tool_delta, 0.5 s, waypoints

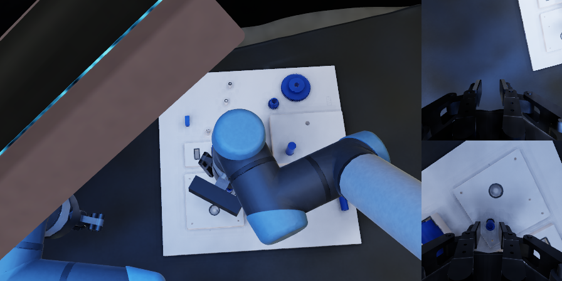R 40 1013 262, 0 100 -1, -88 0 48, 26. L -220 860 165, 2 100 10, 98 0 -19, 27. Camera 1058, 0 94 33, 100 0 0

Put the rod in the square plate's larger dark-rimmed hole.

R481488452499500517501 L500500500500500500501
